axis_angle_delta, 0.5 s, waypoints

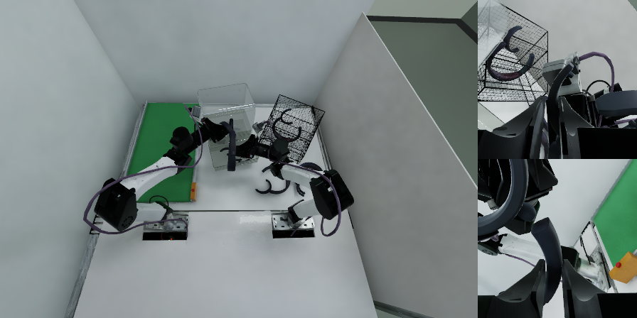R 235 -6 284, 23 97 12, 43 2 -90, 14. L 309 12 348, 59 -79 17, -63 -32 71, 11. Camera -164 1 964, 47 -4 -88, -2 -100 4

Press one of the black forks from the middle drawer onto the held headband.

right position: -0.2 -0.5 3.3; rotation: 0.53 -0.83 -0.18 4.5; gripper: 0.0
left position: -0.7 0.1 -3.1; rotation: 0.79 0.59 -0.18 2.9; gripper: 0.0
